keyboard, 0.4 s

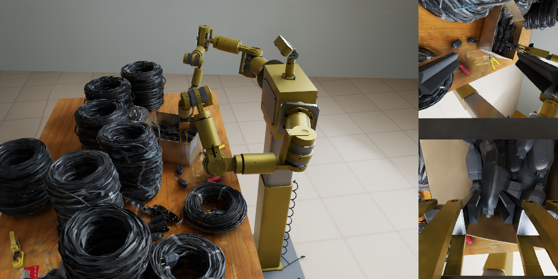R -138 1137 1806, -24 93 -28, 30 35 89, 26. L -120 916 1417, -9 76 65, -2 -65 76, 89. Camera 1326, 0 56 83, 100 0 0

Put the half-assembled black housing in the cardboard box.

R> d1 s1 x26 L> z2
